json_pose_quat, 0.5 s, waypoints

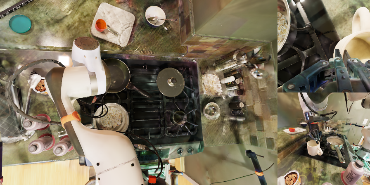R 537 316 167, -35 13 -93, 40 92 -2, 9. Camera 444 216 929, 13 -23 -96, -1 -97 23
{"arm": {"position": [0.537, 0.316, 0.167], "rotation": [0.189, -0.203, -0.960, -0.029], "gripper": 0.009}}

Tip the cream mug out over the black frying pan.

{"arm": {"position": [0.557, 0.252, 0.213], "rotation": [0.138, -0.293, -0.946, 0.027], "gripper": 0.000}}
